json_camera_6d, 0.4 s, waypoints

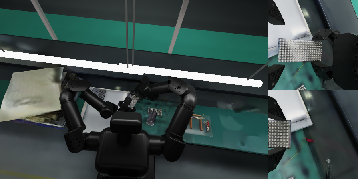R 15 61 1260, -15 27 95, 85 53 -1, 67. L -50 130 1206, 13 -15 98, 87 50 -4, 91. Camera 1260, 2 -51 -86
{"right": {"position": [0.015, 0.061, 1.260], "rotation": [0.504, -0.808, 0.306, 0.851, 0.526, -0.013], "gripper": 0.067}, "left": {"position": [-0.050, 0.130, 1.206], "rotation": [0.484, -0.853, -0.194, 0.866, 0.499, -0.038], "gripper": 0.091}}

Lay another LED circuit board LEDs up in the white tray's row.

{"right": {"position": [0.015, 0.059, 1.262], "rotation": [0.497, -0.812, 0.305, 0.856, 0.517, -0.017], "gripper": 0.056}, "left": {"position": [-0.045, 0.133, 1.207], "rotation": [0.489, -0.850, -0.197, 0.863, 0.505, -0.036], "gripper": 0.090}}
